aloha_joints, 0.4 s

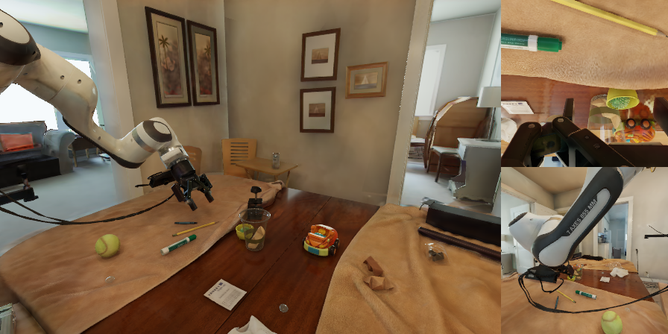R joints 74 50 -46 -98 -5 121 112, 578 234 102, 16 -63 -76, 96 27 -2, 78. Camera 192 -445 445, 64 72 -27, 75 -66 -1
[1.285, 0.866, -0.810, -1.713, -0.095, 2.104, 1.957, 0.89]

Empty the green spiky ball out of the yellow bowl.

[1.101, 1.008, -0.798, -1.492, -0.025, 1.988, 1.986, 0.88]
